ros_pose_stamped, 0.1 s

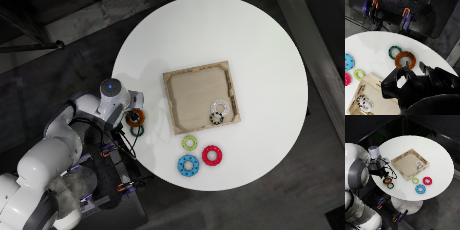R 338 202 58, -6 -16 -99, -36 92 -13, 43. Camera 475 32 1387, 3 6 -100, 91 -40 0
pose: {position: {x: 0.3382, y: 0.2024, z: 0.0579}, orientation: {x: 0.181, y: -0.980, z: 0.073, w: 0.042}}
gripper: {position: 0.0430}

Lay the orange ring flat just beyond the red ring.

pose: {position: {x: 0.3447, y: 0.2088, z: 0.0560}, orientation: {x: 0.179, y: -0.980, z: 0.078, w: 0.042}}
gripper: {position: 0.0431}
